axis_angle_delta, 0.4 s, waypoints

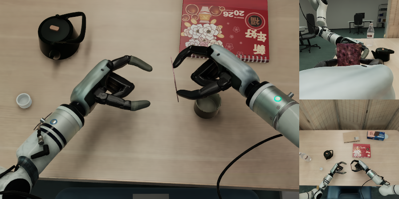R 361 -50 158, -13 99 -9, 99 13 -6, 51, tips -14 85 129, -25 128 146, -29 68 88, -42 76 75, -56 79 64. L 354 13 139, -2 -100 4, 99 -3 -13, 70, tips -12 79 135, 1 138 148, 13 72 90, 29 79 81, 45 83 69. Camera -1 4 847, 42 0 -91, 2 -100 1

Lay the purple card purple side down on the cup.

right position: 0.0 2.1 0.7; rotation: 0.62 0.57 -0.53 13.0; gripper: 3.6; thumb: 0.0 -0.1 0.1; index: 0.0 0.0 0.0
left position: 0.0 -0.7 0.0; rotation: -0.78 0.33 0.53 7.0; gripper: 6.8; thumb: 0.0 0.0 0.0; index: 0.0 0.0 0.0
